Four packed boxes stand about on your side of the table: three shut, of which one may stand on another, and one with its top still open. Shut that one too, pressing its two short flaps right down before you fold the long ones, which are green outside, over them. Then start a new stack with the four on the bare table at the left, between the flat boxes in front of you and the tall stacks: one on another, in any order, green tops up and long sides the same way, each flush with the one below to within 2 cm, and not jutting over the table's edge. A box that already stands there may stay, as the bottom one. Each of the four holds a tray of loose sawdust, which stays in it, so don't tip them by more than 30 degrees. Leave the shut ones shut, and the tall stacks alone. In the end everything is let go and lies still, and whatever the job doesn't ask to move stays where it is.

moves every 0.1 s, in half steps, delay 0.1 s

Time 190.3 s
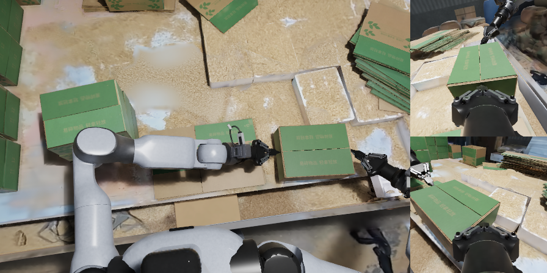C575 R631775314446554564572491569000e625699199 L569775311585551515506518402000e422702293

R474496497500492502500 L513480493
R474496497500492504500 L513480493
R472496497500492504500 L513480493
R474498497500492502500 L513480493
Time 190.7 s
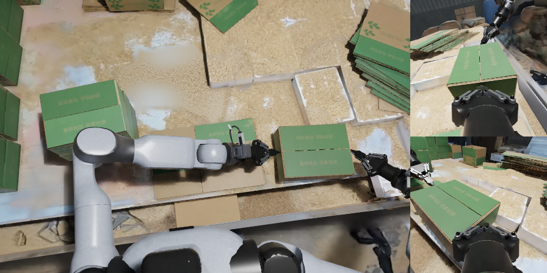C575 R631775314445554564572491569000e625699199 L569775310585551515506518402000e422702293

R474498499500492502500 L513480495
R472496499500494502500 L513480495
R474496499500494502500 L513480495
R472496497500492504500e502492504 L513480495
R474496497500492504500 L513482493
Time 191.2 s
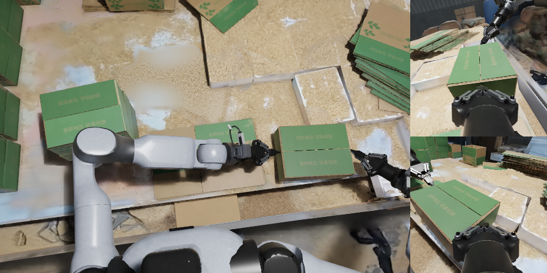C575 R631775314446554564572491569000e625699199 L569775310585551515506518402000e422702293

R474498497500492502500 L515480493
R474496497500492502500 L515480493
R474496499500492502500 L515482493
R474496499500492502500 L513482493
R474498497500492502500 L513482493
R474486497500494502500 L513470495
R474474499500494504500 L513458495
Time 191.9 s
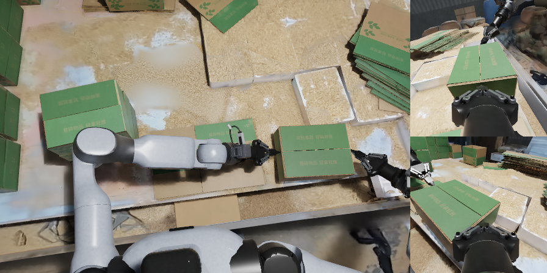C575 R631775314446554564572491569000e625698199 L569774310585551515506518402000e422701293

R474466499502492504500 L513450495
R474466497502492502500 L511450495
R474468497500494502500 L511450493
R474470497500494502500 L511454495
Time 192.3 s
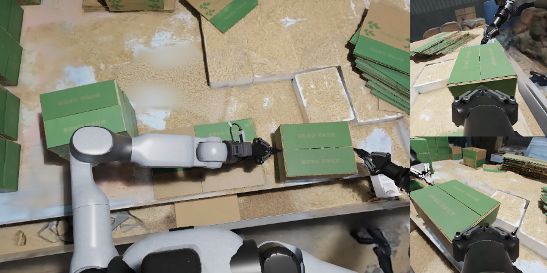C575 R631769314445554564572490569000e625698197 L569769311585551515506518402000e421698293

R472470497500492502500 L507456495
R468470499500490504500e500484500 L503456494
R460474500500490502500e500482500 L496460496504502498500
R454478499500490502500 L490464495506500499500e478498496
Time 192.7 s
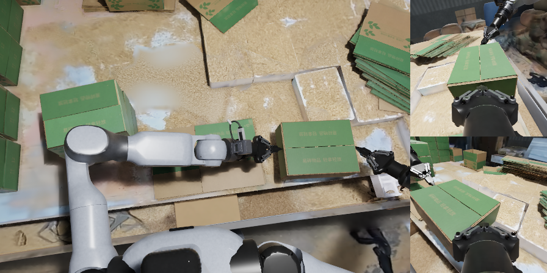C575 R630764314445554563571491570000e625697196 L568763311585551515506518402000e418696293

R450480501500490502500 L486468497506500499500e475504493
R450484501498490502500 L487470493504500498500
R448484501500490502500 L485472492
R448484501500490502500 L484472494506500499500
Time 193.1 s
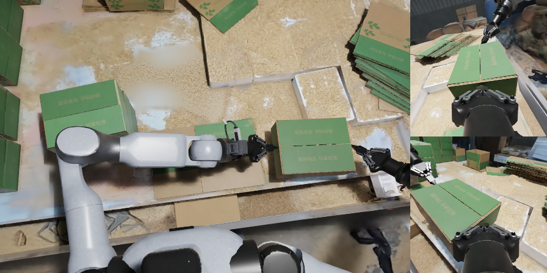C575 R625761315443555562569491572000e624695195 L563760311583552517507521403000e414695291

R448484499500490502500 L484472496506500499500
R448484501500490502500 L484472494506500499500
R448484499500490502500 L484472494506500499500
R448484499500490502500 L484474494506500499500e477500492
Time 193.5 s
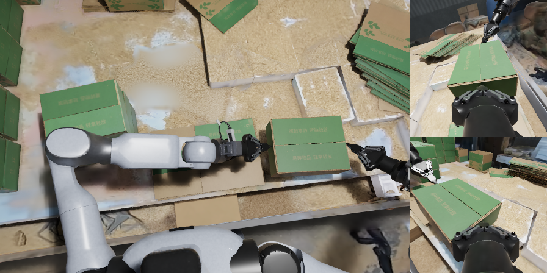C575 R619759316442555560567491573000e624695194 L557758312582553520508524403000e409692290

R448484499500492502500 L484474494e477504492
R450484501500492502500 L486472495504500498500
R448484499500490502500 L484474494
R448482499500490502500 L484472494504500498500
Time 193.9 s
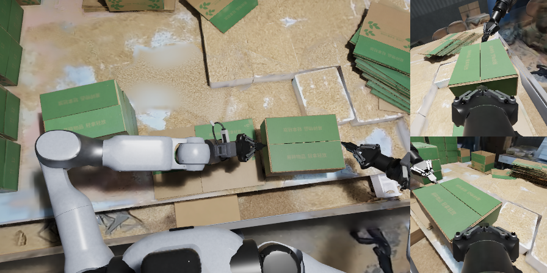C575 R614757316441556559566491574000e624695193 L552755312581554523509527404000e404691288

R448482499500490502500 L484472496506498499500
R448484499500490502500 L484472494506498499500
R448484497500490502500 L484472494
R448484497500490502500 L486472495504500498500
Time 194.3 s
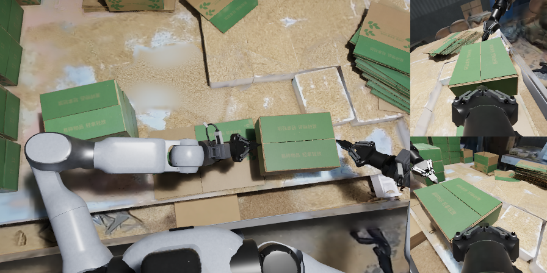C575 R608754317440556557564491576000e623695192 L546753312580554526511529405000e400689286

R448484497500492502500 L484474496
R448484497500492502500 L484474496504500498500
R446484497500490502500 L484472496504498498500
R448484497500490502500 L484472494
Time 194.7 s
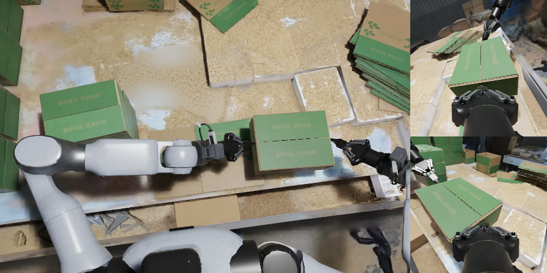C575 R603752317439556556563491577000e623695191 L541751313579555528513531406000e395687283

R448484497500490502500 L484472494504500498500e485470486
R446484497500490502500 L484474496504498498500e485466486
R446482497500490502500 L482474496
R448484497500490502500 L484476496502500498500
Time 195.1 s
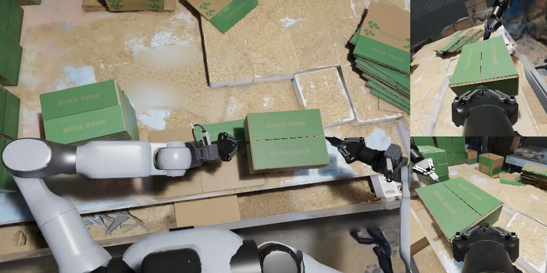C575 R598750318438557555561491578000e623694191 L536748313577555531515532407000e391682280

R448484497502490502500 L484476496502498498500
R446484497500490502500 L484478496
R446482497500490504500 L482476496502500500500e486472484
R446482499502490504500 L482474496e488466483
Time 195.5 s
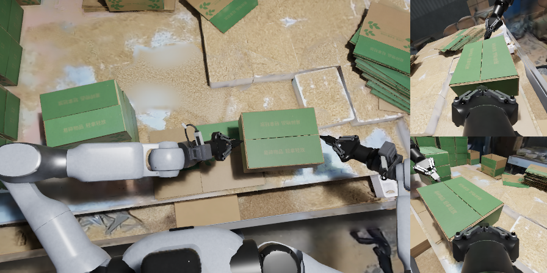C575 R592748318437557553560491580000e623694192 L530746313576556533517532407000e387680277

R446482499502490504500 L482474496504500498500
R446480497500490502500 L482478496504498498500
R446480497500490502500 L482478496
R446480497502490502500 L484480496502500500500
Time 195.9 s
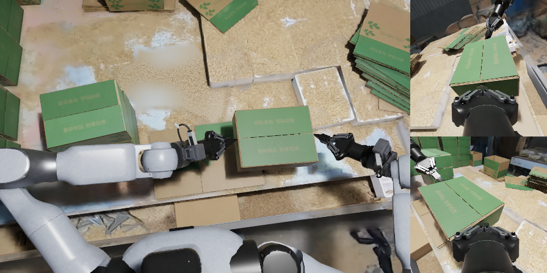C575 R587746319436557552558491581000e623695192 L525743314575556535518534408000e383676273

R446482497502490504500 L482480496e488472481
R446480497502490504500 L482478494500500500500e488470479
R446480497502490504500 L482476496
R446480497502490504500 L482478496502500500500
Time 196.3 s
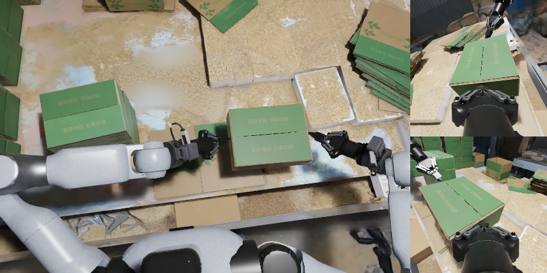C575 R582743320435556551556491582000e624695193 L520741314573558536519534408000e380672269

R444480494502490504500 L480480496
R446480495502490504500 L482480496
R446480495502490504500 L482480496502500500500e486476476
R446480495500490504500 L482480496e490472477
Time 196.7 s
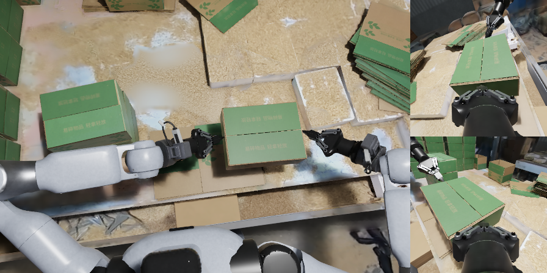C575 R576741320433555550555491583000e624695194 L514739314572559537520534408000e376670264

R446480495500490504500 L482478496
R446480495502490504500 L482478498502500498500
R446480495502490504500 L482478498
R446480493501490506500 L482478496
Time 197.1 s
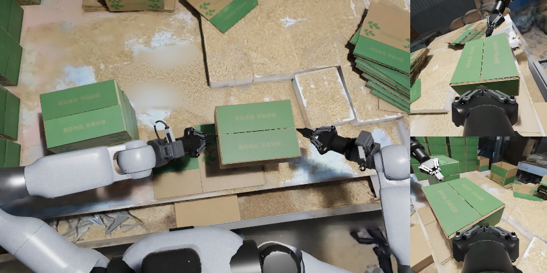C575 R571739321432555548553491584000e625695196 L509737315571559538521534408000e373667259

R446480493501490506500 L482480496500502500500e489482473
R446480493502490504500 L482480496e491478473
R446480493502490504500 L482478498502500500500
R447480491502490504500 L482478498
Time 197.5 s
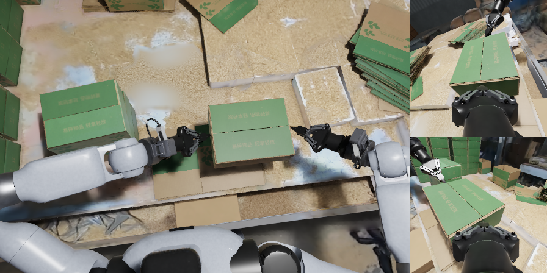C575 R565736322430553548551491585000e625696197 L503734315570560538521534408000e370665254

R447482491502492504500 L482480496
R447480491501492506500 L482482496
R447480491501490506500 L482482496
R447480491501490506500 L482480496
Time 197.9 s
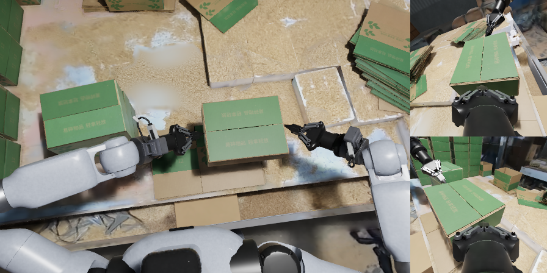C575 R560734323429552547551491586000e626696199 L498732315570560539522534409000e367664248

R447480491502492504500 L480480496e491486471
R447480489502492504500 L480480498e491484471
R447480489501490506500 L480480498502502500500
R449482489501490506500 L482480498
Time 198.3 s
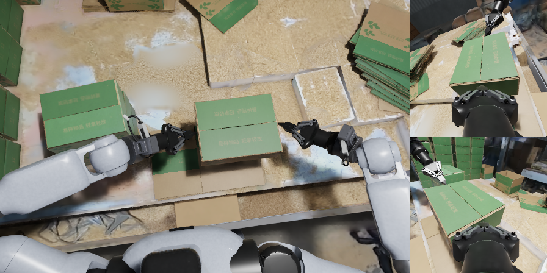C575 R554731324427550547550491586000e626696201 L492730315569561539521534408000e364663242

R449482489502492504500 L482480498
R447482489502492504500 L482480498
R447482489502492504500 L480480500
R447480487501492506500 L480480500
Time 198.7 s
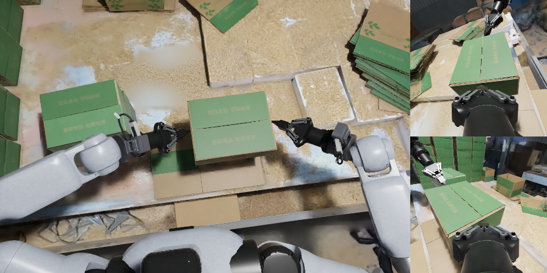C575 R549729324426548547549491587000e626696203 L487728316569561539521534408000e361664237

R447480487501492506500 L480482500
R447482487502492504500 L480482500
R447482487502492504500 L480480498500500500500e494496475
R449482487501492506500 L482480498e494494475
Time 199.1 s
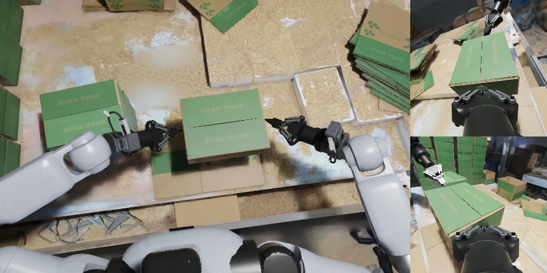C575 R543727325425546547549491587000e627697205 L481725316569561539521534408000e359666232

R449482485502492504500 L482480498
R447482485502492504500 L480482498
R447482485502490504500 L480480500
R449482485502490504500 L482480500
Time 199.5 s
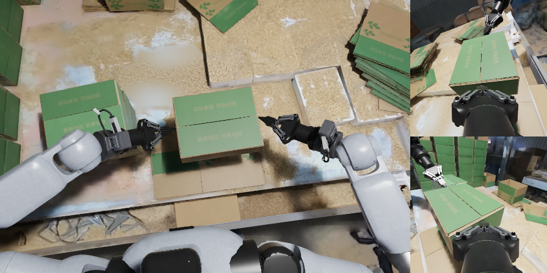C575 R538724326424544547549491587000e627697207 L476723316568562539522534408000e357666227

R449482485502492504500 L482480500
R447482485502492504500 L480482498
R447482485502492504500 L480482498
R449482485500492504500 L482482498
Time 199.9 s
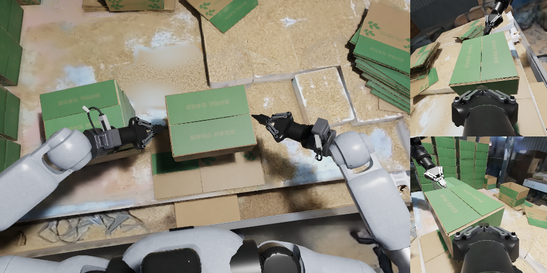C575 R532722327423543547548491587000e628697210 L471721317568562539522534408000e356668223

R449482483500492504500 L482480498
R449482483502492504500 L482480498
R449482483502492504500 L482480498
R449482483500492502500 L482482498502502500500
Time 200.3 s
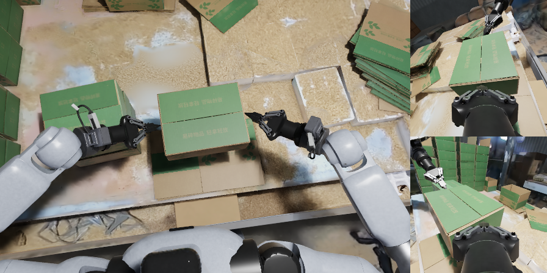C575 R526720327422541547548491587000e628697213 L465719317568562539522534408000e355670219

R449482483500492502500 L482480498e498498482
R449482483502492504500 L482480498
R449482483502492504500 L482480498
R450484481502492502500 L482482498
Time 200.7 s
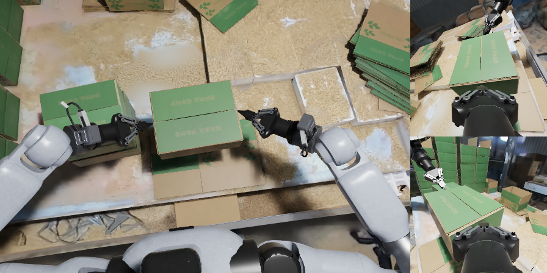C575 R520717328422540548549491587000e629696218 L459716318568562539522534408000e354672215

R452484481500492502500 L482482498502500500500
R452482481500492502500 L482480498
R449482483502492502500 L482480498
R450482481502492502500 L482482498
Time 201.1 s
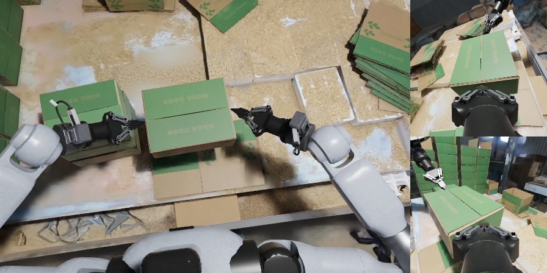C575 R515715329422540548548491587000e629696222 L454714318567563540522534409000e353673213

R450484479500492502500 L482482498
R450482481500492504500 L482482498502500500500
R450482481500492504500 L482480498
R452484479500492502500 L484482496
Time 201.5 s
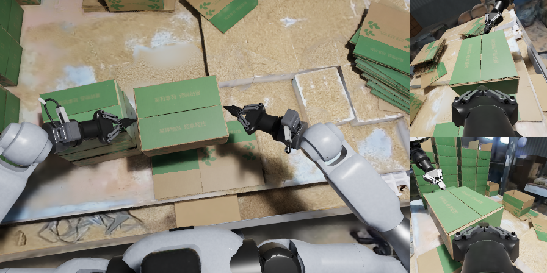C575 R510712330421539548549492587000e629695227 L449712319566563541523535409000e353675211

R452484479502492502500 L482482496500502500500
R452484479502492502500 L482482498
R452484481500492502500 L482482498500500500500
R452484481500492502500 L482482498
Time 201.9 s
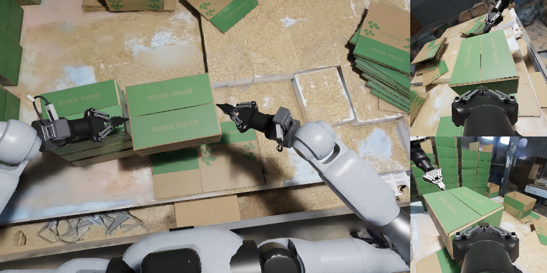C575 R504710330421539548549491587000e628694232 L443710319565564540523534409000e352676209

R454484481500492502500 L482482498502500502500
R456484479500492502500 L482484498
R454486481500492502500 L482486498502500500500
R454490481500494500500 L482488498
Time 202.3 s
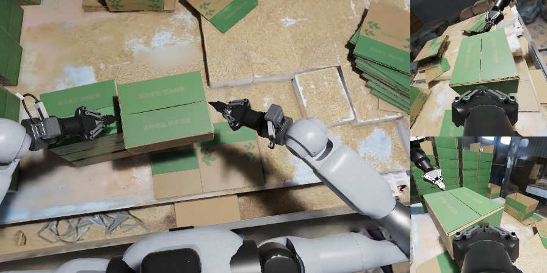C575 R499708331421539547548492587000e627693238 L438708319564565542524534409000e352677207

R452492481500494500500 L480490498500498500500
R452492481502492502500 L480492498
R454494481502492502500 L482492498500498500500
R454496481500492502500 L482494498
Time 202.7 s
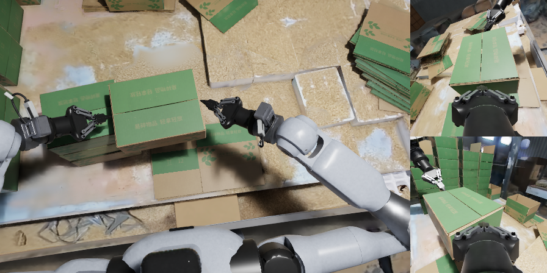C575 R493707332421539548548491587000e626692245 L432707320562566543526534410000e352679206

R452498479498492502500 L480494496502498500500
R452498481498494502500 L480494498502498500500
R453496483500494502500 L482492496500498500500e501500492
R454498481500492502500 L482494496
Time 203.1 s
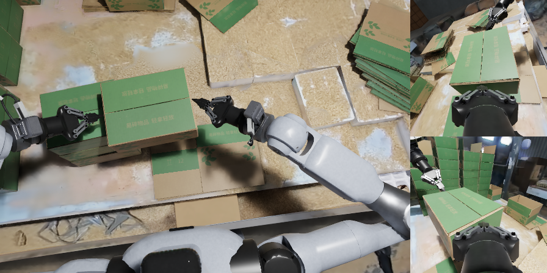C575 R486707333421539548548491587000e623690252 L425707320560566545529534411000e352682204

R454498481500492502500 L482492496500498500500
R454496481498494502500 L484494496
R456494481498494502500e485478531 L484494496502498500500
R454494481500492502500e485476531 L484494496502498500500
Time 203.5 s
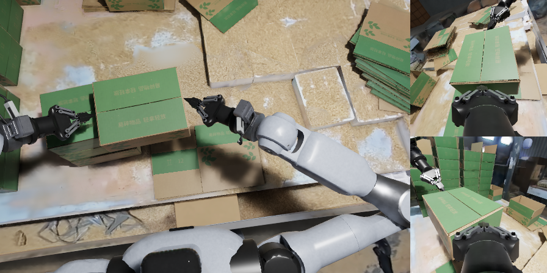C575 R481707333421539548548491587000e621689257 L420707321558567547532534412000e352683202

R455494483502494502500 L484492496500498500500
R453496483500494502500 L484494496500498500500
R454494481500492502500 L484494496500498500500
R454494481500492502500 L484494496500498498500
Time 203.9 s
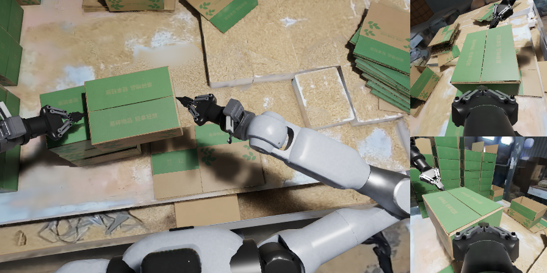C575 R475707334421539548548491587000e618686263 L414707321555568549535535413000e351685201

R453494483500494502500 L484494496500498498500
R456494481500494502500e479476528 L486494495500496500500
R456494481500494504500e479472526 L488494495
R455494483500494502500 L488492495500498498500
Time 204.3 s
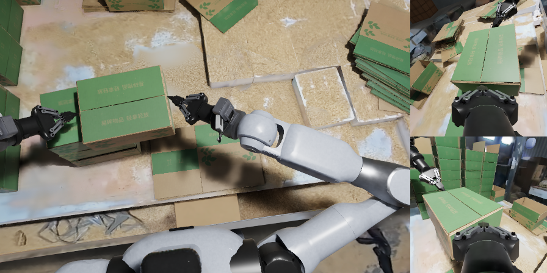C575 R469707335421539548548491587000e614683269 L408707322552568551538535414000e351687200

R456494481498492502500 L486492497500496498500
R454492481500492502500 L486492497
R455492483500494502500 L488492495502498498500
R453492483500494502500 L486492495500496498500
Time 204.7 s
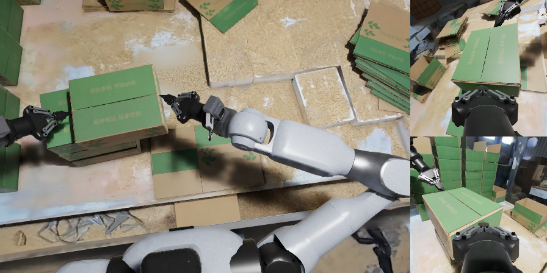C575 R463707335421539548548491587000e610680274 L402707322550568554542535416000e351689199

R455492483500494504500 L488492495500498500500
R456492481500494504500e475476524 L490492497500498500500
R456492481500494502500e474474521 L488494495500498498500
R456492481500492502500 L488492495502498498500
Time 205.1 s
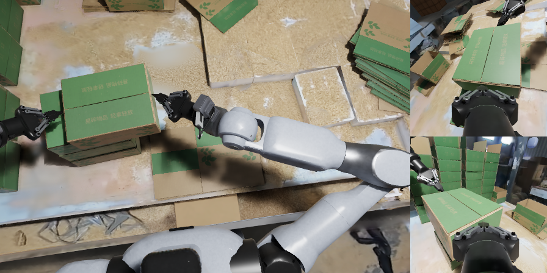C575 R457707336421539548548491587000e605677279 L396707323547568556546535418000e351691198

R456494481500492502500 L488492495502498498500
R456494481500494502500 L490492495500498498500
R454494481500494502500 L488492497500498498500
R454492481500494504500 L488492497500498498500
